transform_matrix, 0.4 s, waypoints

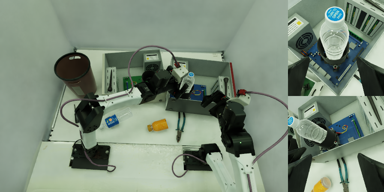R 209 -293 282, 92 -11 -38, -28 -86 -43, 88. L 326 -149 240, 56 -77 -32, -81 -59 -1, 88. Camera -170 11 990, 48 3 -88, 6 -100 0
right matrix: 0.284 -0.280 0.917 0.209 -0.503 -0.858 -0.106 -0.293 0.816 -0.431 -0.384 0.282; gripper: 0.088
left matrix: 0.182 -0.811 0.557 0.326 -0.264 -0.586 -0.766 -0.149 0.947 -0.008 -0.321 0.240; gripper: 0.088

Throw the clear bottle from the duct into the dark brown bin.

right matrix: 0.283 -0.280 0.917 0.209 -0.503 -0.858 -0.106 -0.293 0.816 -0.431 -0.384 0.282
left matrix: 0.187 -0.810 0.556 0.356 -0.251 -0.586 -0.770 -0.194 0.950 0.004 -0.313 0.220
